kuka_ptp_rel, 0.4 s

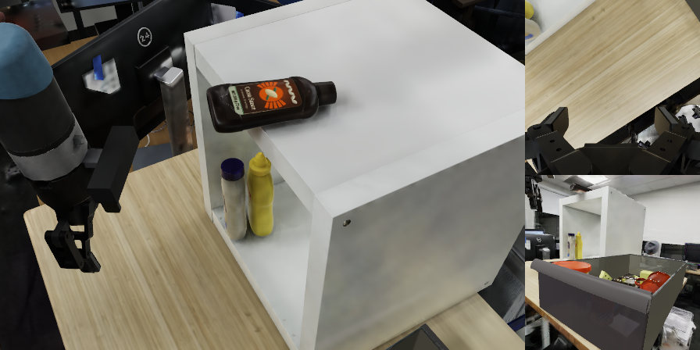R joints -203 -112 118 -103 -88 14, 388 -8 289, 12 0 -99, -60 -80 -7, 85. Camera 348 -487 847, 35 60 -72, 86 -51 0

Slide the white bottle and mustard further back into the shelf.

PTP_REL {A1 2.32, A2 6.70, A3 3.87, A4 -20.33, A5 2.70, A6 -4.92}
